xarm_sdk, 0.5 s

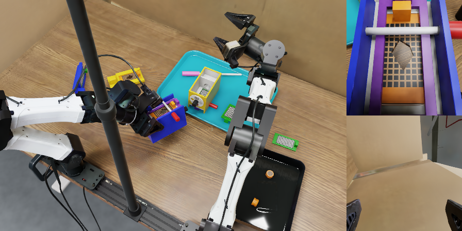R 504 -1 356, 11 98 18, 16 -19 97, 90. L 235 85 137, 56 -44 -70, -46 -87 17, 70. Camera -259 -285 1067, 48 29 -83, 51 -86 -1
right.set_servo_cartesian([504.2, -1.2, 356.3, 79.7, -10.0, 175.5])
right.set_gripper_position(850)
left.set_servo_cartesian([235.4, 85.1, 137.2, 166.5, -43.9, -18.7])
left.set_gripper_position(668)

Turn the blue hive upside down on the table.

right.set_servo_cartesian([504.1, -1.2, 358.3, 79.6, -9.7, 175.6])
left.set_servo_cartesian([227.9, 84.3, 99.0, 179.4, -43.6, -26.1])
left.set_gripper_position(281)
